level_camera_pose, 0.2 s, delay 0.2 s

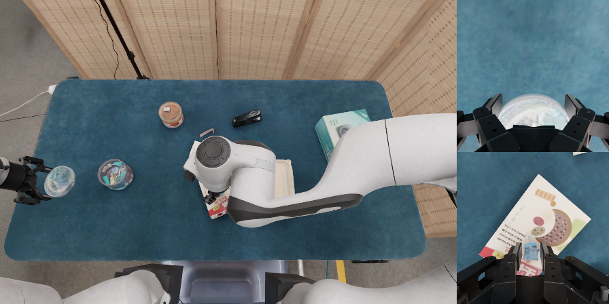R -20 778 181, 1 100 0, 53 0 85, 25. L -571 783 199, 25 97 6, -20 0 98, 79. Camera 855, 1 93 37, 100 -1 0
R495694295501600500553500585025 L357696300525597506480500598079

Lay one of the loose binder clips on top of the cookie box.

R494697296500600500550500587000 L357696300525597506480499598071
